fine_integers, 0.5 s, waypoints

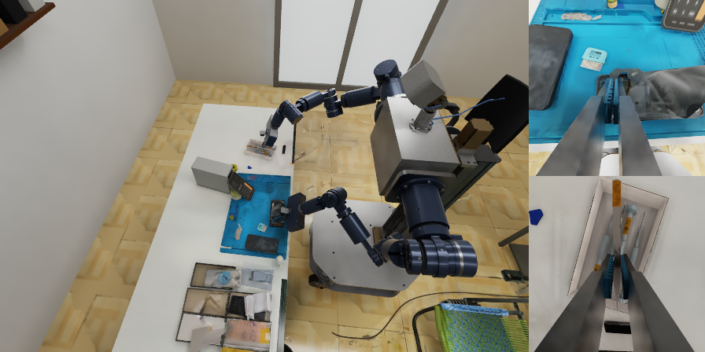R 554 -353 45, 34 1 -94, 6 -100 1, 9. L 440 105 38, 67 -3 -75, -2 -100 3, 2. Camera 420 710 1197, 7 -59 -80, -99 -12 -1
55411,-35270,4471,-30903,-918,-5486,866,43953,10487,3804,29037,-144,11081,224

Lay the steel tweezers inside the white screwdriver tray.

55411,-35270,3671,-30903,-887,-5512,0,43953,10487,3604,29002,-171,11114,0
